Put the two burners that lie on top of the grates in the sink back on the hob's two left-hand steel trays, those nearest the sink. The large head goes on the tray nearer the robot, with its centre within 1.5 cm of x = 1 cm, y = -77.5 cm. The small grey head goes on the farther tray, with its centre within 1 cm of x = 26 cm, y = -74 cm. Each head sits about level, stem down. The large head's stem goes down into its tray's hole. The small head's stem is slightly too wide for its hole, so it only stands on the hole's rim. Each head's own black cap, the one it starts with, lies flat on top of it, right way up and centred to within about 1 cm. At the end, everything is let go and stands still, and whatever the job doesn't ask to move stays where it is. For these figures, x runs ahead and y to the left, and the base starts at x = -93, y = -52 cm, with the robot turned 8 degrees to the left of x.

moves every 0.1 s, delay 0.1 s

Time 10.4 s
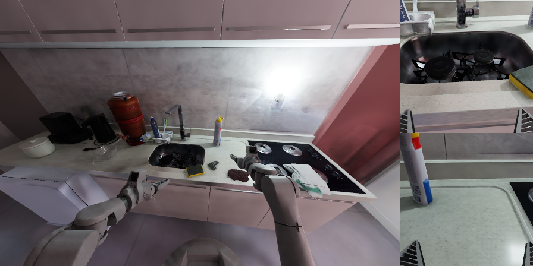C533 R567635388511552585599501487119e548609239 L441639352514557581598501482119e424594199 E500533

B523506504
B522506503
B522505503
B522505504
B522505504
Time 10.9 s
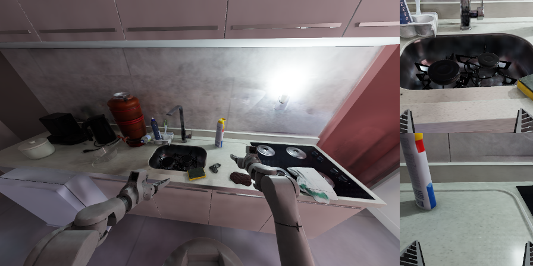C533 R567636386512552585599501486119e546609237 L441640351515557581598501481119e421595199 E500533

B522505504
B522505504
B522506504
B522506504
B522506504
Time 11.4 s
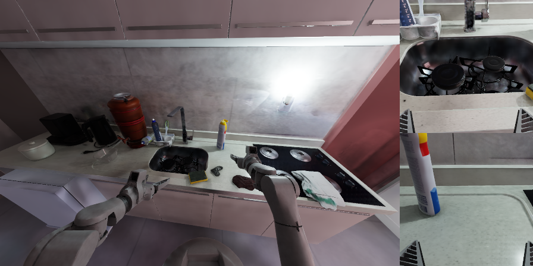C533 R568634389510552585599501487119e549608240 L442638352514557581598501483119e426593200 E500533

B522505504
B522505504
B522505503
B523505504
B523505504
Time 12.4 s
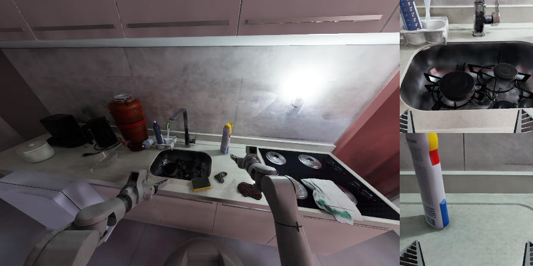C533 R569634387511552585599501486119e548608238 L443639352515557581598501481119e424594200 E500533

B522506503
B522505503
B522505504
B518504503
B513503502
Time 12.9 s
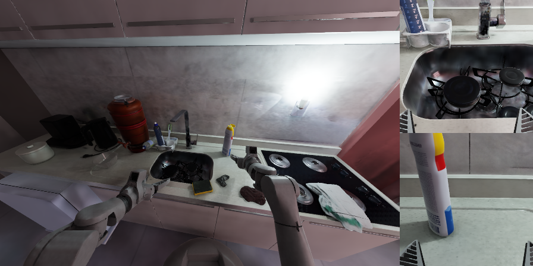C533 R568634387511552585599501486119e547608237 L442639351515557581598501481119e423594199 E500533

B508502501
B505502500
hold
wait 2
L505503504500502500500e495501505
L518512515499505498500e484504520
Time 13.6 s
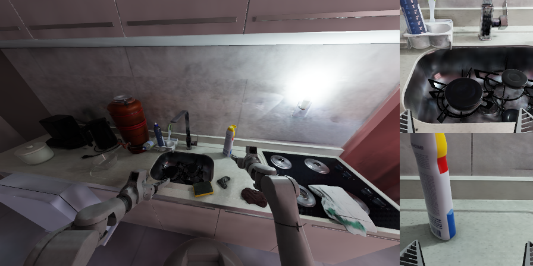C533 R567635387511552585599501487119e548608238 L442639351514557581598501482119e422594201 E500533

L530523529498508497500e470506539
L528530539497509499500e459503557
L514535543495508502500e454496566
L493535543494506505500e455487569
L472530540494502507500e460480562
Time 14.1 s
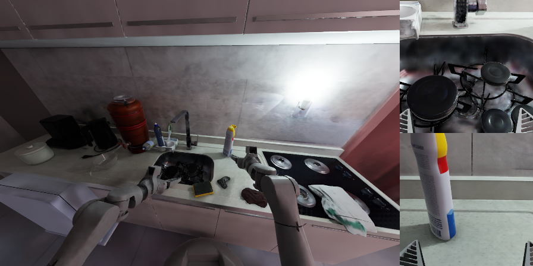C533 R567635387511552585599501487119e548608238 L455655364527562573595495469119e408595221 E500533

L461522534495499508500e469478549
L466511524497498506500e481484531
L482502513500499503500e491492513
L494499505
hold
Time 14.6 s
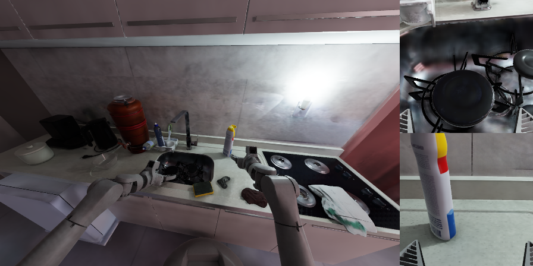C533 R567635387511552585599501487119e548608238 L444663375522569569595500469119e397588239 E500533

hold
hold
L501504505
L502508509
L502509512500499500500
L501508514
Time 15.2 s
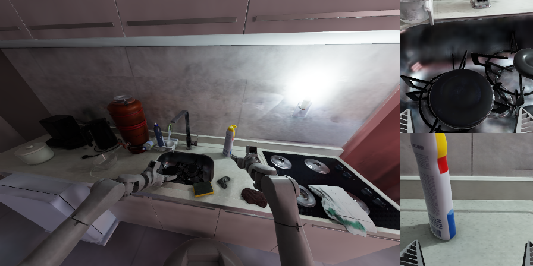C533 R567635387511552585599501487119e548608238 L445665377522569569595500469119e397588241 E500533

L501508514500499501500
L500507514
L500507514500499501500
L500505512
L500506511
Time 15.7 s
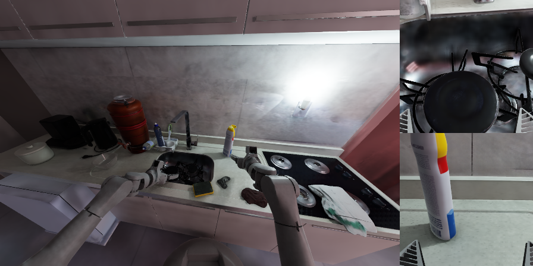C533 R567635387511552585599501487119e548608238 L446670382522570568595499470119e400591247 E500533

L500509511
L500511511
L500506508
L500505507
L501507508
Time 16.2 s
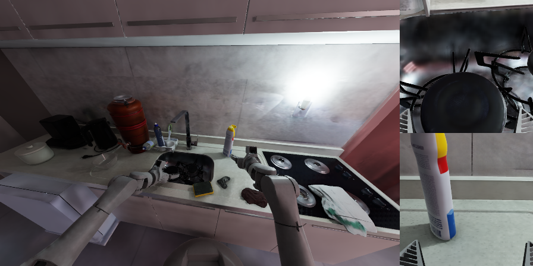C533 R567635387511552585599501487119e548608238 L447675386521570568596500471119e402592250 E500533

L501505506
L500501505
L499499502
L499498500
hold
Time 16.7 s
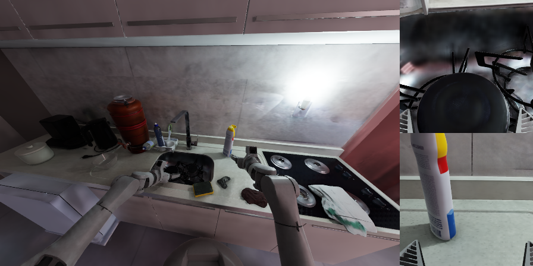C533 R567635387511552585599501487119e548608238 L447676387521570568596500471119e403592252 E500533

hold
L498500500500500500492
L498500500500500500492
L499501499499500501484
L499501499499500501484
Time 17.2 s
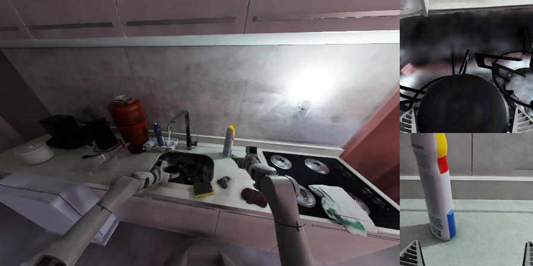C533 R567635387511552585599501487119e548608238 L447676387521570568596500471109e402592252 E500533

L499500500500500500484
L499500500500500500492
L500500500500500500492
L500493500500500500492
L500486500
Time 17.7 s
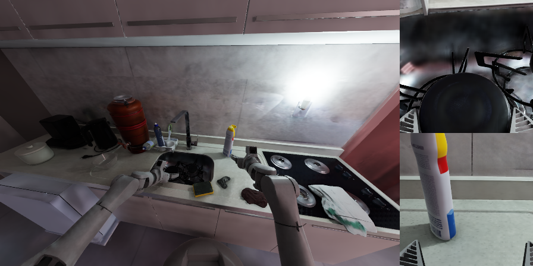C533 R567635387511552585599501487119e548608238 L447676387521570568596500470106e402592252 E500533

L500473500
L502464499
L502458500
L503456499
L495454497
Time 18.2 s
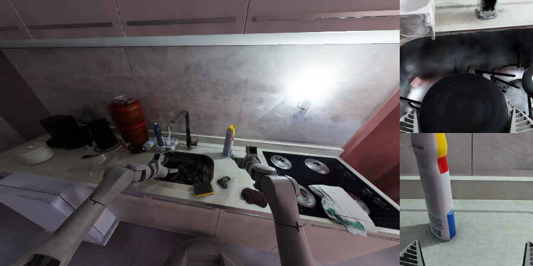C533 R567635387511552585599501487119e548608238 L446660387521570568596500471106e400590251 E500533

L487454493
L477457489506497499490
L472460486512493498490e489493450
L471466481514491497490e493494438
L469468479515490497490
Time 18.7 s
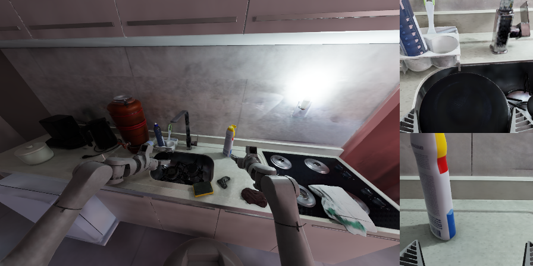C533 R567635387511552585599501487119e548608238 L434637384516561577598502478106e397588240 E500533

L468469479515490497490
L466470479514490497490
L482484486508495497490
L498497493502499498490
L502500499
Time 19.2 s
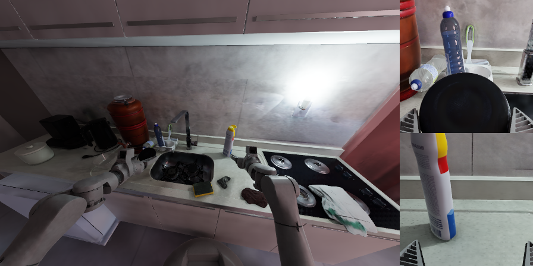C533 R567635387511552585599501487119e548608238 L420623377506544590600501492106e399586216 E500533

L501498500
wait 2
R489500504500498501500e500500504
R460498515501493503500e500500511
R419494527501486505500e500500521
R386490532502480506500e501499531
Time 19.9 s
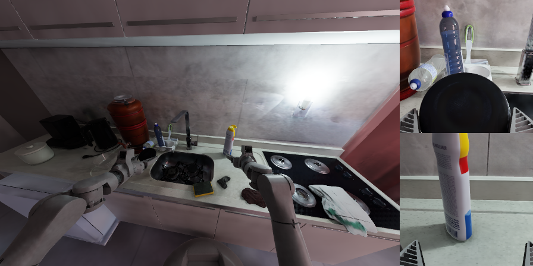C533 R555635390503552586600504494119e548608241 L420623376507543590600501492106e399586216 E500533

R364488527501476506500e502498538
R354491514500474505500e504495543
R356498499499473502500e505493547
R371511485497473497500e507490548
R397525475495476493500e508487549
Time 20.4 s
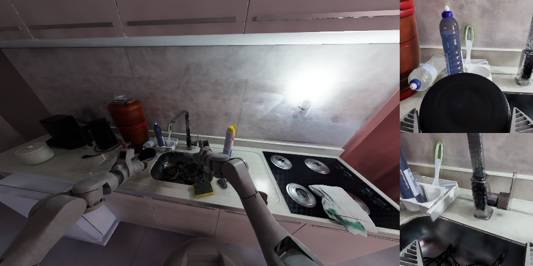C533 R481634392459552575591514539119e549606258 L420623376507543590600501492106e399586216 E500533

R428537473494480490500e509485547
R459547477494485487500e510484542
R485549485495490486500e510484538
R504543494496494487500e509485532
R514533502498497489500e508488524
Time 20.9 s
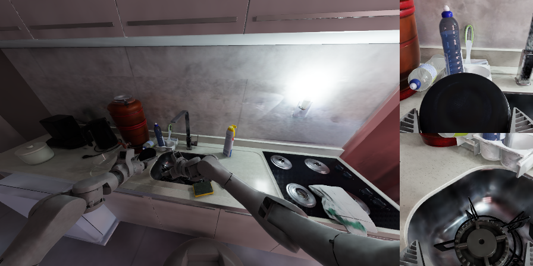C533 R452657375450569553576506565119e553601277 L420623376507543590600501492106e399586216 E500533

R514519506499499493500e505492515
R508506506500500497500e502496508
R503500504
R502500502
R502500502
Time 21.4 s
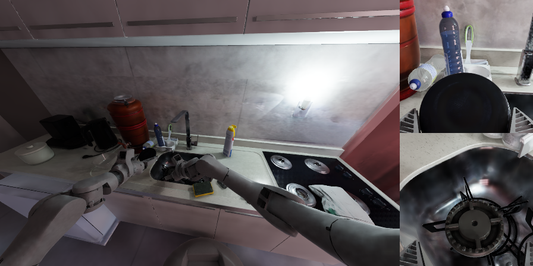C533 R455664375454573550575501566119e555598282 L420623376507543590600501492106e399586216 E500533

R501500502
hold
hold
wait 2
R497503504
R494507507
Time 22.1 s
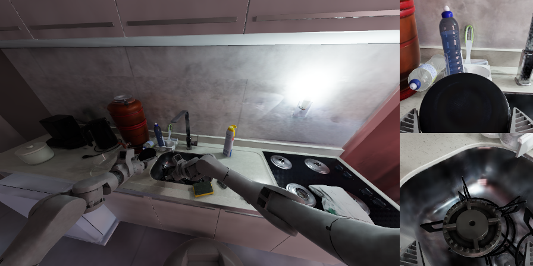C533 R455664376455574550575501566119e555597283 L420623376507543590600501492106e399586216 E500533

R492508510499500499500
R492507511
R491506511
R491507510
R492506510
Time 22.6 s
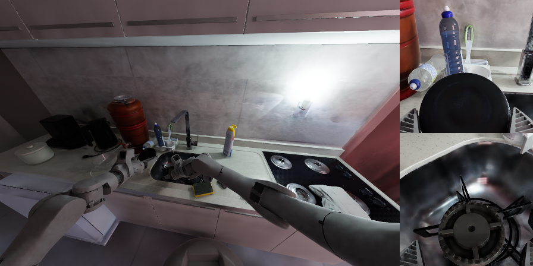C533 R452669380456575550575501566119e550595285 L420623376507543590600501492106e399586216 E500533

R493507509
R493509507
R494511507
R495507505
R496506505
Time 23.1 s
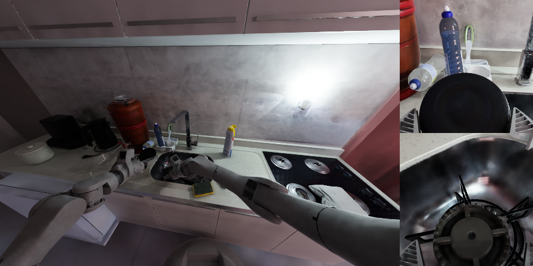C533 R449674384456575550575501566119e545592287 L420623376507543590600501492106e399586216 E500533

R495507504
R496505504
R497502502
R498499501
R500497499
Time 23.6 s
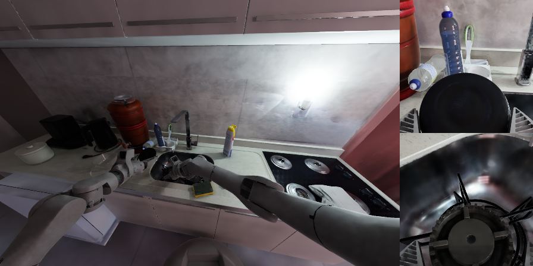C533 R448677385456575550576501566119e543591287 L420623376507543590600501492106e399586216 E500533

R500497499
hold
R501501500500500499492
R500500500500500499492
R500500500500500500484
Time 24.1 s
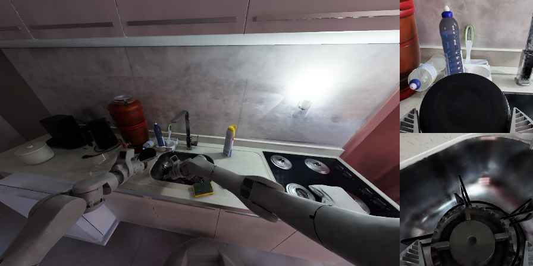C533 R448676385456575550575501566113e543591287 L420623376507543590600501492106e399586216 E500533

R500500500500500500484
R500500501500500500484
R500500501500500500484
R500500500500500500492
R500500500500500500492
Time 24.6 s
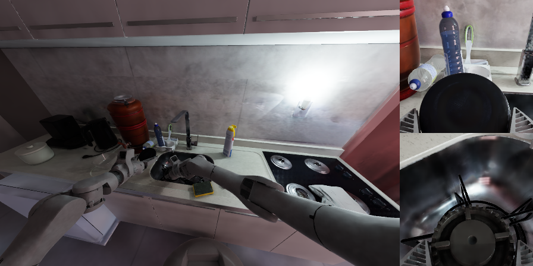C533 R448676385456575550575501566099e543591287 L420623376507543590600501492106e399586216 E500533

R500493500500500500492
R500486500
R499472500
R499463499
R499456500
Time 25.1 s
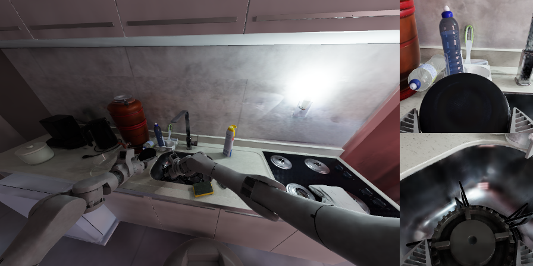C533 R448669385456575550575501566099e544591288 L420623376507543590600501492106e399586216 E500533

R499455500
R507454496
R515454492
R525458488505499504490
R531462484510499509490
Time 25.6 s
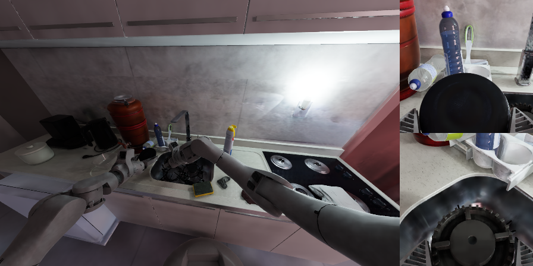C533 R452645384455573551575500566099e550591290 L420623376507543590600501492106e399586216 E500533

R538467480512499511490e571526469
R540468480512500511490e573519465
R541469481513500511490
R541469480513500511490
R526485485507500506490
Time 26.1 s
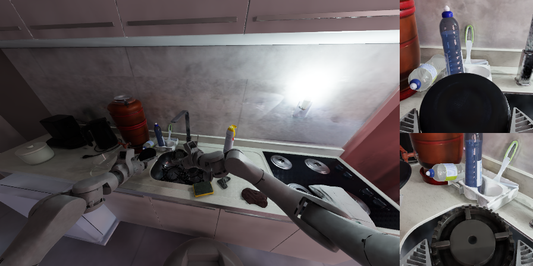C533 R470626377443550565575500566099e578600276 L420623376507543590600501492106e399586216 E500533

R510499491
R500501497
R498498499
R498498499
R498498499
R499498499
R499499499
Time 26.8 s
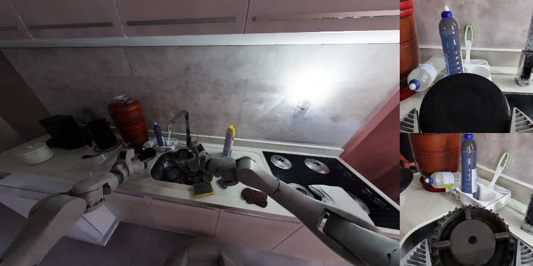C533 R474624374441546567575500566099e588600269 L420623376507543590600501492106e399586216 E500533

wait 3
B502497495
B502492490
B502488485
B502484482
B503482481
B503481481
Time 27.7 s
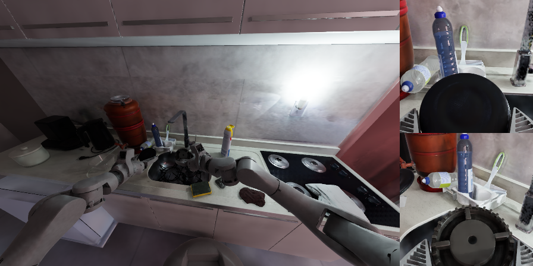C533 R474623374442546567576500565099e586599267 L420622376508543590600501491106e397585216 E500533

B503480481
B503480481
B503480480
B503480480
B502481480
